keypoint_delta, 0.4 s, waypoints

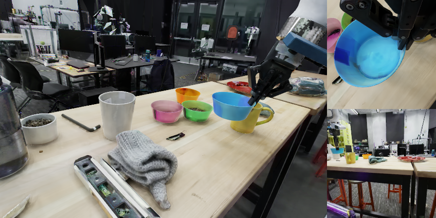R 269 156 468, -32 95 3, 94 32 -10, 4. Camera 295, 3 39 92, 100 -8 0

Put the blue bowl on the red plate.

R500456628499496519486494507
